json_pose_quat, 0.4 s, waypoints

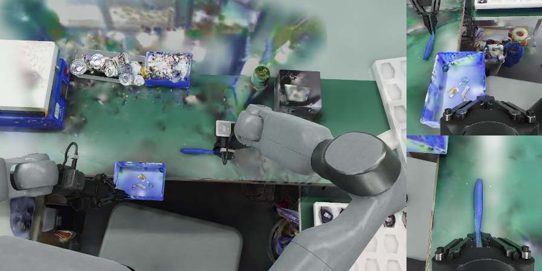R 453 -101 14, -4 30 -95, 97 22 3, 11. L 251 107 69, 10 -63 -77, -98 -18 2, 2. Camera 132 -136 1184, 30 7 -95, 23 -97 0
{"right": {"position": [0.453, -0.101, 0.014], "rotation": [0.109, -0.615, -0.773, -0.108], "gripper": 0.011}, "left": {"position": [0.251, 0.107, 0.069], "rotation": [0.225, 0.723, -0.601, 0.257], "gripper": 0.002}}

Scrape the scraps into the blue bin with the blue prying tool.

{"right": {"position": [0.453, -0.101, 0.012], "rotation": [0.109, -0.615, -0.774, -0.108], "gripper": 0.000}, "left": {"position": [0.362, 0.138, 0.064], "rotation": [0.218, 0.725, -0.599, 0.261], "gripper": 0.000}}
